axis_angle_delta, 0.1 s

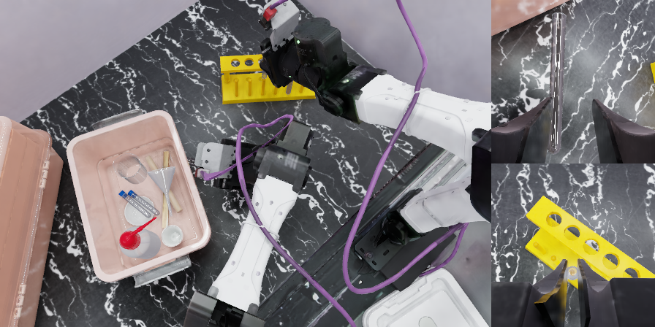R 445 -308 150, 89 -1 -46, -1 -100 1, 11. L 343 -118 72, 74 30 -61, 58 -74 34, 42. Camera 152 6 776, 23 -20 -95, -66 -76 1

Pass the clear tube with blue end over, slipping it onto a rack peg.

right position: 0.1 0.0 -2.4; rotation: 0.00 1.00 0.00 2.2; gripper: 0.0
left position: 0.0 0.0 0.0; rotation: 0.74 -0.67 0.09 0.1; gripper: 4.3
